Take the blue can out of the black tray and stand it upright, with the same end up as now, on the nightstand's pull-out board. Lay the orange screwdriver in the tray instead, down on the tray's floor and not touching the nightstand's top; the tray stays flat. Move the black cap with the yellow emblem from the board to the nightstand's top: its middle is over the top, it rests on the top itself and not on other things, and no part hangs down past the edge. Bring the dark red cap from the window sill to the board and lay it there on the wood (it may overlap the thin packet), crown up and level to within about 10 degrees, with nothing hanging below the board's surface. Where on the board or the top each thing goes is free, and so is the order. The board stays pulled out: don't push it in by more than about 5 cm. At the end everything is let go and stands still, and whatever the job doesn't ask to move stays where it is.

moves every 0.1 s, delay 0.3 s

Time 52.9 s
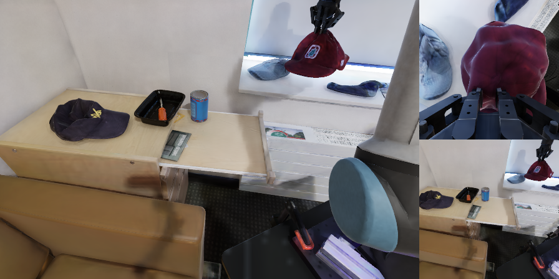C541 R592555458508600503543499410015

R384555438
R401548428
R412546419
R422541426
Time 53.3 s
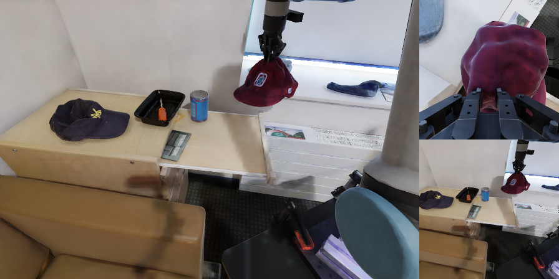C541 R548577437508600503543499410015

R448529441
R469517461
R474515466
R493502492
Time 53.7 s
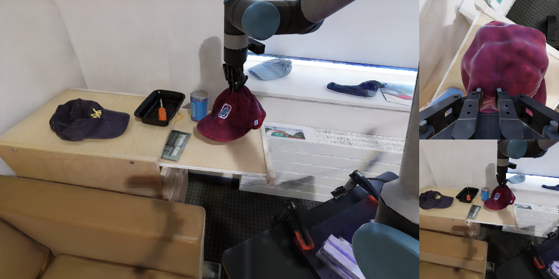C541 R525589415508600503543500410016

hold
hold
hold
hold
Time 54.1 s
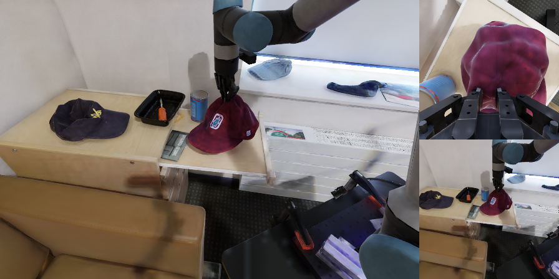C541 R519593406508600503543500410016

R499506500
R499512500
R500517500
R501519499
R501520499
R500521499
R500515499
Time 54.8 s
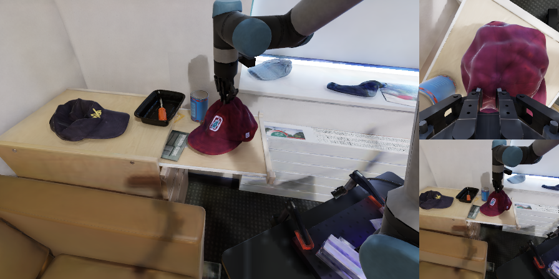C541 R518596407508600504543500410016

R501511498
R501508498
R501507498499500500540
R501505499499500500540
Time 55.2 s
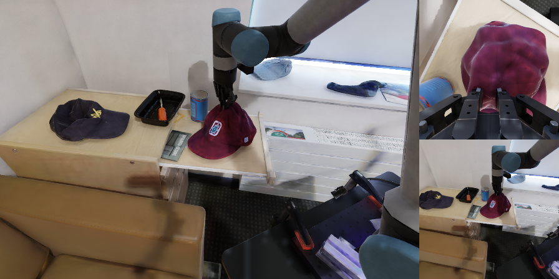C541 R518601407508600504543500410016

R501504499499500500540
R501503499499500500540
R500497498499500500540
R499490499500500500535
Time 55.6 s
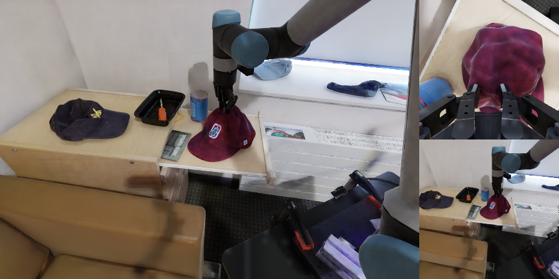C541 R518602407508600504543500410033

R498473499500500500523
R496459500500500500511
R496451494
R496453489
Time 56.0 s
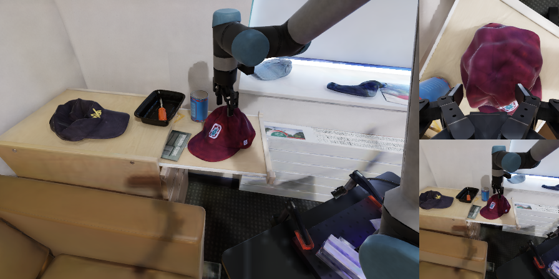C541 R519600406508600503543499410085

R497466488
R497476491
R498489496
R499493498
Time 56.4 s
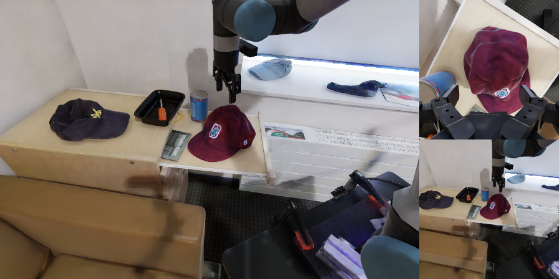C541 R518586403508600503543499410085

R499497500
R499498500
R499498500
R499498501
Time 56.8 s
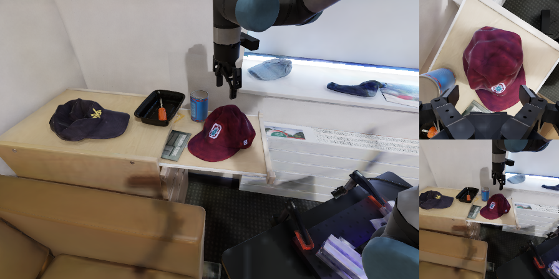C541 R517581402508600503543499410085

hold
hold
hold
hold
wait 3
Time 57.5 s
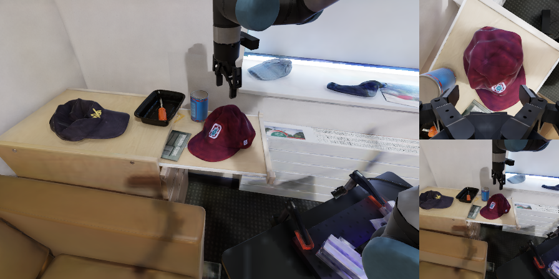C541 R517581402508600503543499410085

hold
hold
hold
hold
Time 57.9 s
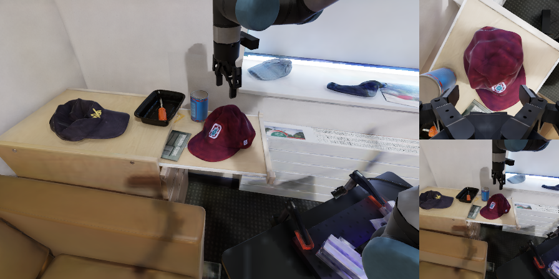C541 R517581402508600503543499410085

hold
hold
hold
hold
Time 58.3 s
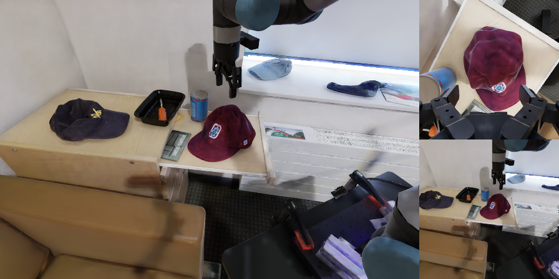C541 R517581402508600503543499410085

done
